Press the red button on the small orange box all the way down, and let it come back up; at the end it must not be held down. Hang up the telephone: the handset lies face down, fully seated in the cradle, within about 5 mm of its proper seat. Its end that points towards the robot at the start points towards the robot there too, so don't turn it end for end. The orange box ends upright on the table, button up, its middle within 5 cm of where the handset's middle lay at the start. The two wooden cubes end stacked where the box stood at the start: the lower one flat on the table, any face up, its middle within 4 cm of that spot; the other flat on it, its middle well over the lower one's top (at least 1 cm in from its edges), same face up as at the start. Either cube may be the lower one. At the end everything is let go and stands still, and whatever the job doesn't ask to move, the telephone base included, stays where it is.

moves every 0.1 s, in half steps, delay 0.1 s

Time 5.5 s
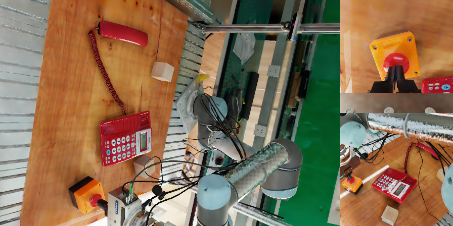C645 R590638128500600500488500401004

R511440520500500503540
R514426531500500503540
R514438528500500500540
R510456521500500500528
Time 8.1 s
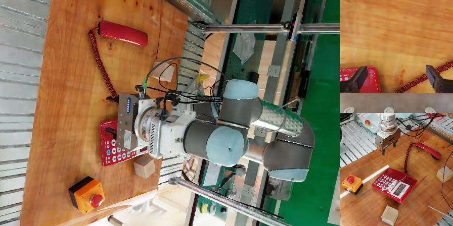C645 R606637198499600500484500401081

R646544721499504499500
R615534664
R649540684499504499500
R668544683499506499500
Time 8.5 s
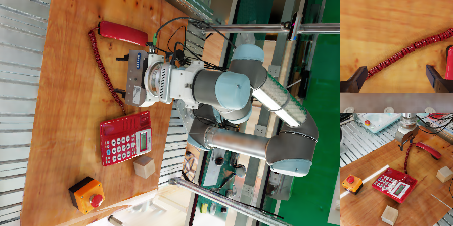C645 R620641223500600500482500402081

R637536643
R635534628
R607526594
R576518562
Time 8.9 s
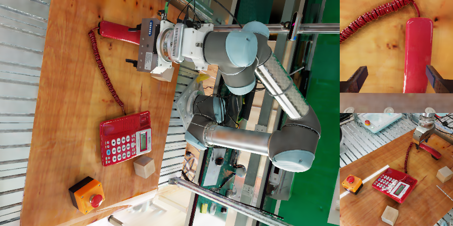C645 R638645242500600500480500402081

R549512538
R525508520
R513506510
R506504503
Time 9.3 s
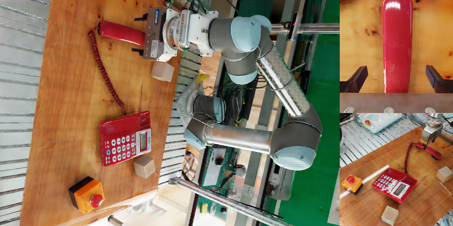C645 R645647248500600500480500402081

hold
R496500496
R496500496
R496498496
R496498496
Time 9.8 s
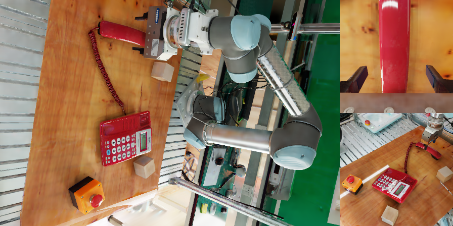C645 R646648249500600500480500402081

R497498497
hold
hold
hold
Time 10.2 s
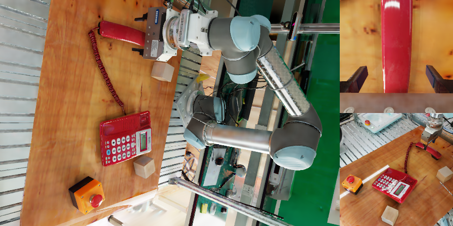C645 R645647248500600500480500402081

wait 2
R500506500
R500512500
R499516499
R500520497
R500524497
R500522497
R500522497
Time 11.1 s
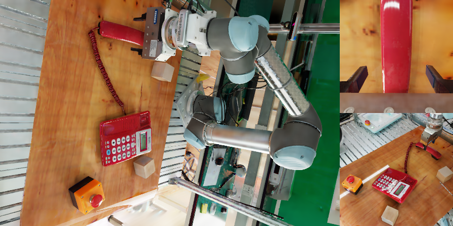C645 R645649248500600500480500402081

R500520497
R500518497
R500518497
R501516499
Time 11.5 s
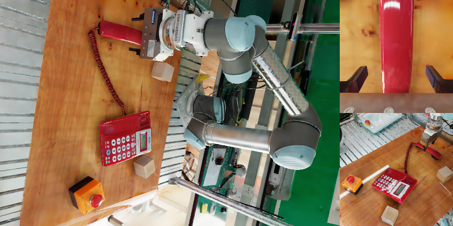C645 R645651248500600500480500402081

R501516499
R501514499
R501514499
R501514499
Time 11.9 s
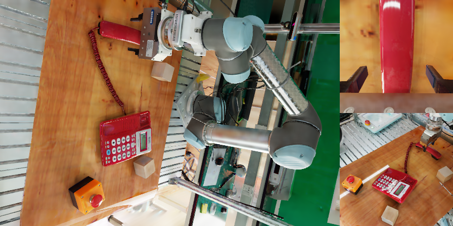C645 R645652248500600500480500402081

R501514499
R501514499
R501512499
R501512499
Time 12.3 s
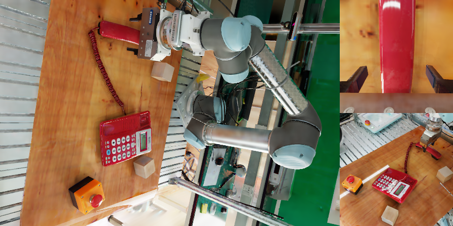C645 R645653248500600500480500402081

R501512499
R501512499
R501510499
R501510499
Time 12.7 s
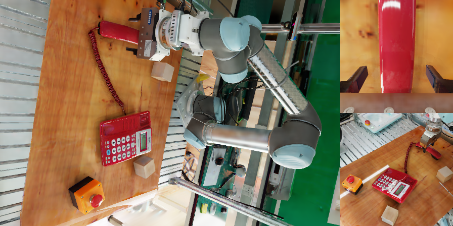C645 R645654248500600500480500402081

R501508499
R501506499
R501506499
hold
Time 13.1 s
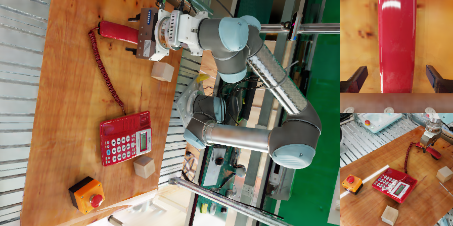C645 R645655248500600500480500402081

hold
hold
hold
hold
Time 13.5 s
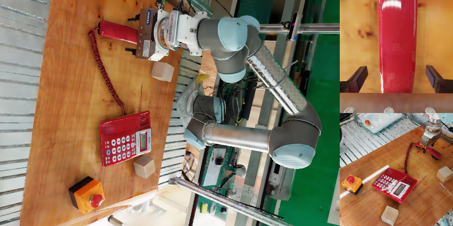C645 R645655248500600500480500402081

hold
R500498500500498500460
R500498500500498500460
R500498500500498500460
R500498500500498500460
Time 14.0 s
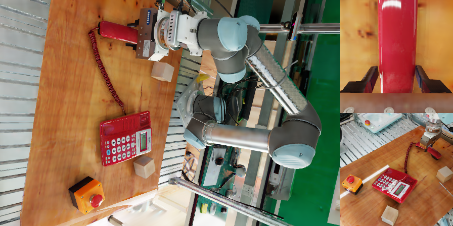C645 R645655248500600500480500402049

R500498500500500500460
R500498500500500500460
R500498500501500501460
R499478499
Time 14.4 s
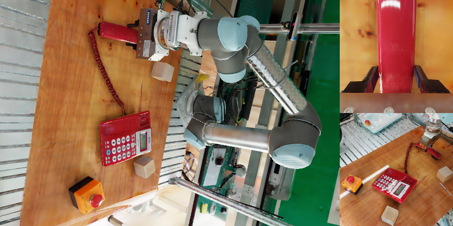C645 R645655248500600500481500402048

R499460499
R497430475
R493406453
R490406442
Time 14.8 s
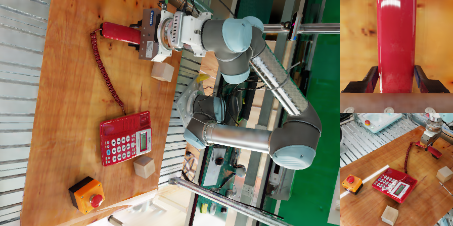C645 R645651247500600500481500402048

R490412436
R492438452
R496460467
R496476482
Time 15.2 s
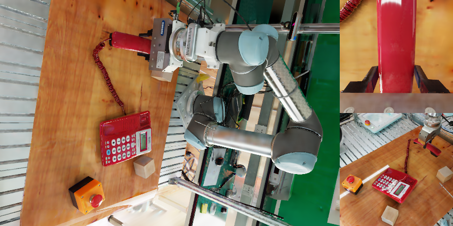C645 R644641240500600500481500402048

R497488492
R499494496
R499496499
hold
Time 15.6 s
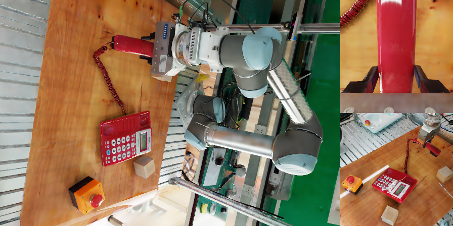C645 R644639238500600500481500402048

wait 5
R490502473497498497490
R466504398494492494490
R445506300490486487490
R439508203487478482490
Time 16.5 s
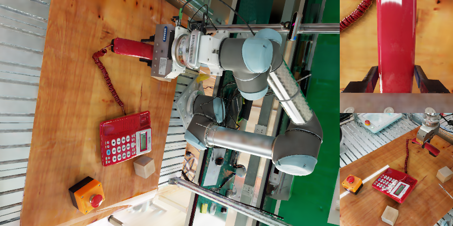C645 R642639234501600499482499402048

R453506242490480484490
R473506209492478480490
R491506286496484484490
R505506278497482483490
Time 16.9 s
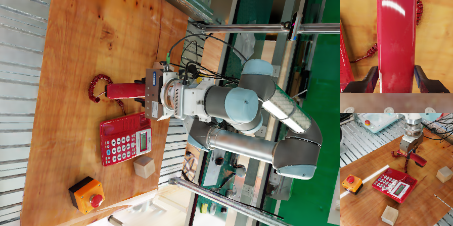C645 R635639198509600495491496401048

R513504315497486486490
R516502363499488490490
R513502411499492493490
R510502451
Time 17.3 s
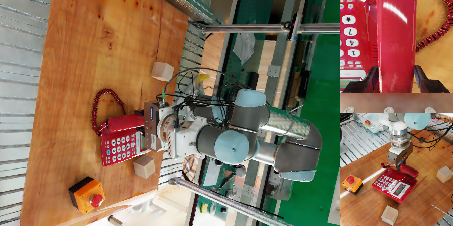C645 R636640179513599495496495400048

R507502476
R504502487
R503502494
R503502497
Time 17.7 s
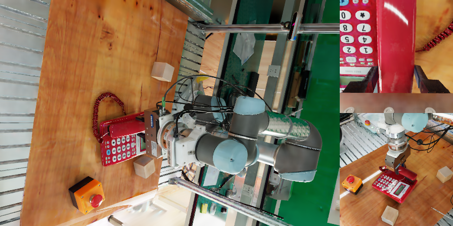C645 R637640175515599495497495400048

hold
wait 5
R497510503
R496520501
R496528501
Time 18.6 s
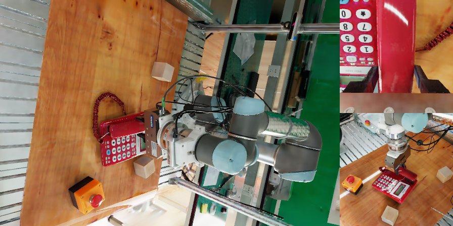C645 R637640175515599495497495400048

R497536500
R497534500
R500532500
R500526500
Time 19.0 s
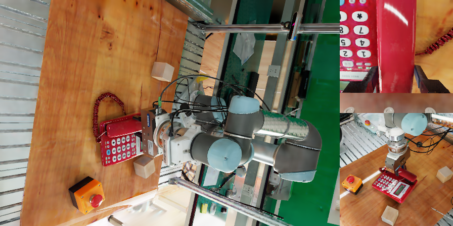C645 R637643175515599495497495400048

R500520500
R500516500
R500512500
R499508499500500500514
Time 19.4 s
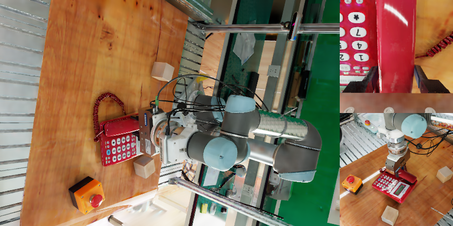C645 R637646175515599495497495400048

R499506499500500500514
R499504499500500500513
hold
hold
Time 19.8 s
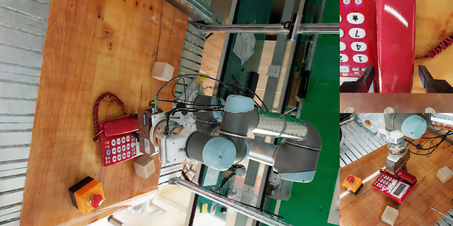C645 R637647175515599495497495400060

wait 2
R500484500
R500470500
R493444493500500500540
R484420487500500500540
R479420482500500500534
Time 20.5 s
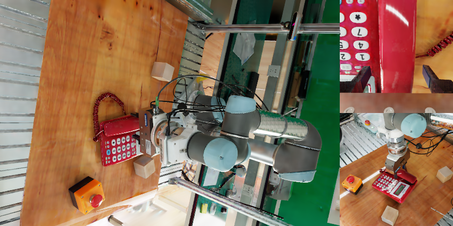C645 R636644174515599495497495400081

R476428479500500500514
R482448482501500501505
R487466487
R493482493
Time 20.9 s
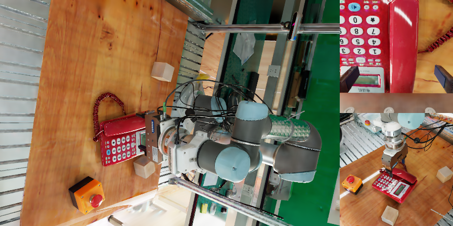C645 R634636172515599495497495400105

R497490497
R497492500
R499494501
R499496501
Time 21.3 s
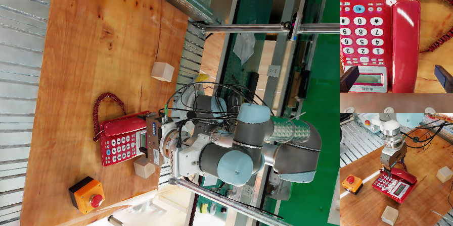C645 R633634171515599495497495400106

hold
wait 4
R472500483501498501500
R401496435504492507500
R314494358507486516500
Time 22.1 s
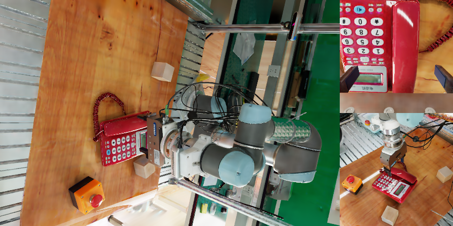C645 R631634170514599496498496400106

R328494367506486514500
R286498299506482520500
R341502337504486516500
R331508296503484520500
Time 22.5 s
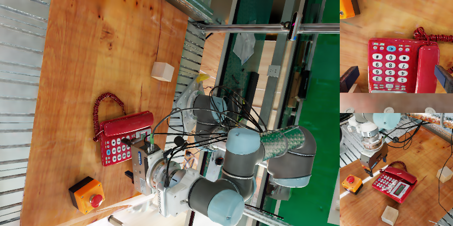C645 R611633155509600499504498400106

R359510307503486517500
R396510350501490513500
R434508397500492508500
R463506440
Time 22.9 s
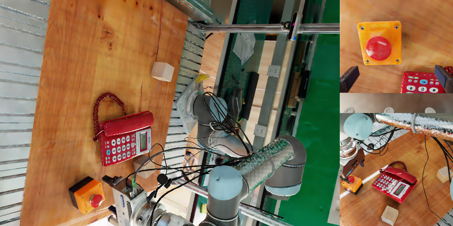C645 R594633133502600500509500400106

R482504470
R492502486
R496502493
R499502496
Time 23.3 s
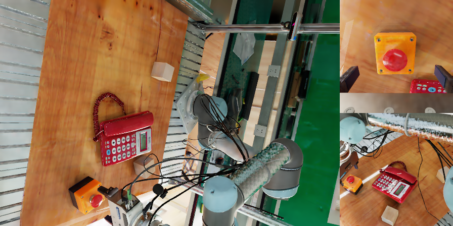C645 R591634128500600500511500401106

hold
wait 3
R501512501
R501524501
R501534501
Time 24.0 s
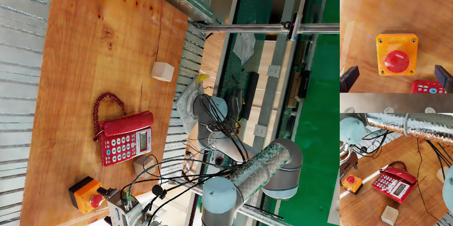C645 R590634127500600500511500401106

R501540501500498500500
R501540501
R501538501
R503532500
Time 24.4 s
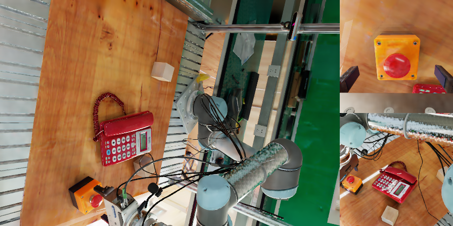C645 R590638128500600500512500401106

R503530500
R503528500
R501526501
R500524500
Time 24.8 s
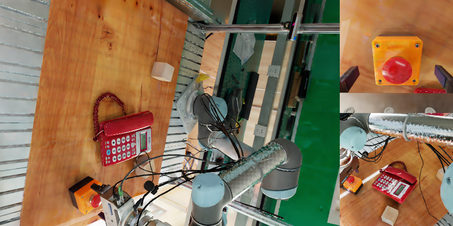C645 R590642128500600500512500401106

R500522500
R500522500
R501520501
R503518500
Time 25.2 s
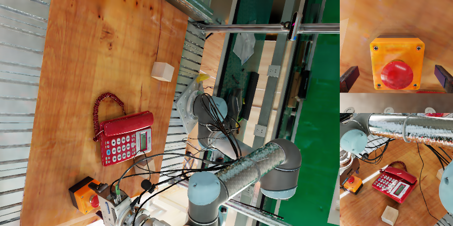C645 R590644128500600500512500401106

R503516500
R503514500
R503514500
R501512501
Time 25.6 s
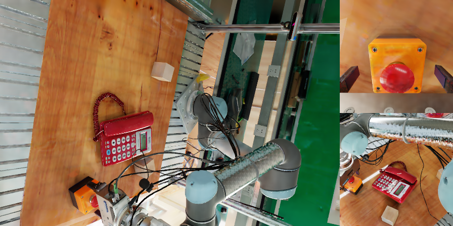C645 R590646128500600500512500401106

R501512501
R500510500
R500510500
R500510500
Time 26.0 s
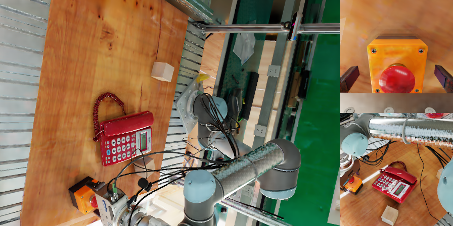C645 R590647128500600500512500401106

R503510500
R503510500
R503510500
R503510500
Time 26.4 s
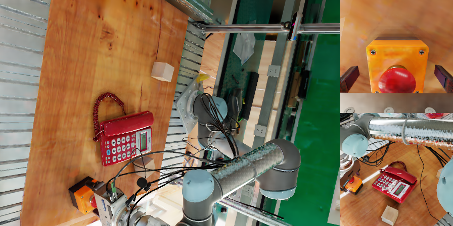C645 R590648128500600500512500401106

R501510501
R501508501
R501506501
R500504500
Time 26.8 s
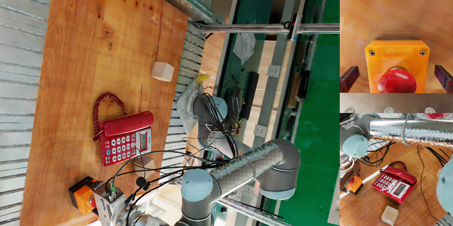C645 R590649128500600500512500401106

R501504501
hold
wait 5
R499498499500498500460
R499498499500498500460
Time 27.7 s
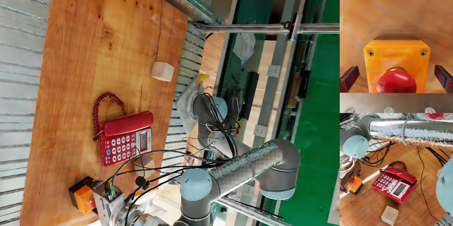C645 R591650128500600500512500401100

R499498499500498500460
R499498499500500500460
R499498499500500500460
R500500500500500500460
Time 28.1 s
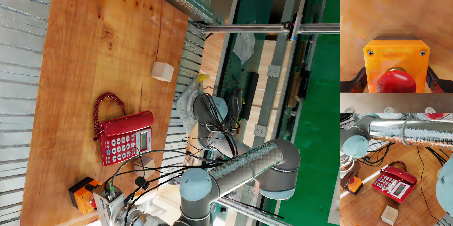C645 R591650128500600500513500401072

R500500500500500500460
R501482501
R501462501
R511432523
R520404542
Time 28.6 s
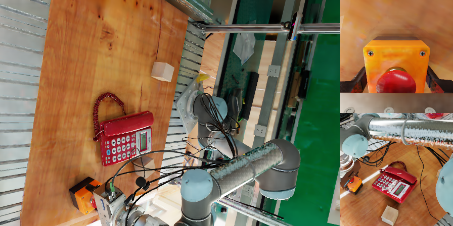C645 R591648128500600500513500401072

R531386568
R539376588
R545372599
R548372605
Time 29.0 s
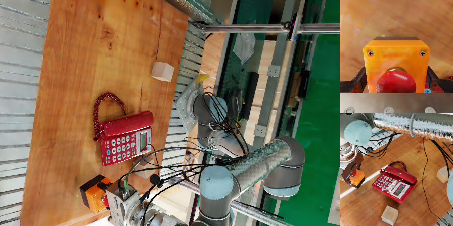C645 R594636135500600500513500401072

R542388593
R537406579
R525434554
R517458534
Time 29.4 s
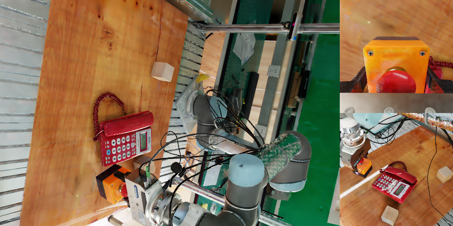C645 R599623146500600500513500401072

R510476518
R504486510
R503492506
R501496504
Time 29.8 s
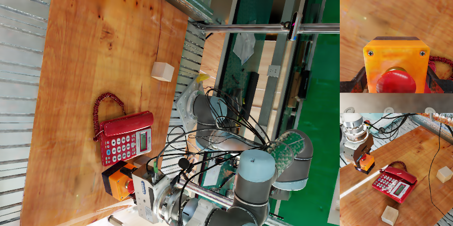C645 R600619149500600500513500401072

R501496501
hold
hold
hold
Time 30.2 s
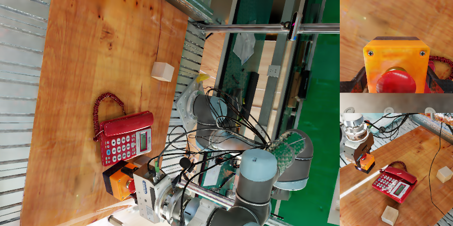C645 R600618149500600500513500401072

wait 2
R500508517500504500490
R503518568500514500490
R511534644500528500490
R528552729500544500490
R526546702500538500490
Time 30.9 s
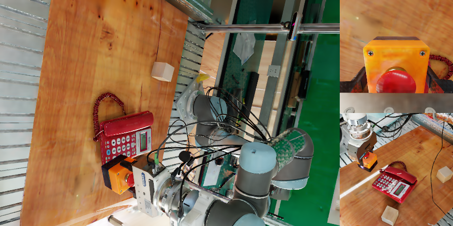C645 R601620157500600500508500400072

R553560755500550500490
R545546692500538500490
R577558745500550500490
R566546688500538500490
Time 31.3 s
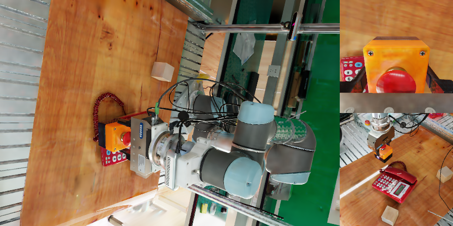C645 R606627184500600500489500401072

R603560736500552500490
R584546681500540500490
R621558718500550500490
R653566734500556500490
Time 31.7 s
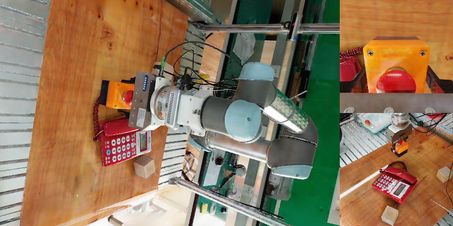C645 R616633210500600500471500404072

R630554687500546500490
R647556684500548500490
R641550659500544500490
R621542628500536500490
